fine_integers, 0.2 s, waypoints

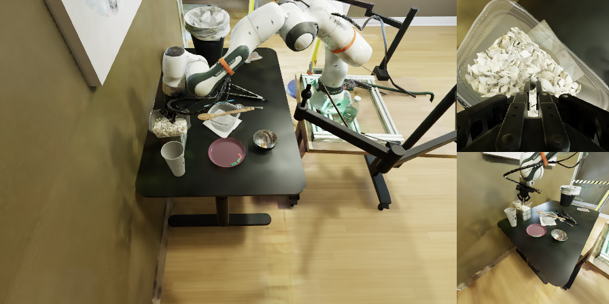R 762 268 186, 19 7 -98, -61 -78 -17, 11. Camera 464 1075 1037, 3 -60 -80, -100 -5 0
76173,26822,18647,-28393,9940,-2321,1074

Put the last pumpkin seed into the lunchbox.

75961,26774,18728,-28399,10024,-2319,0
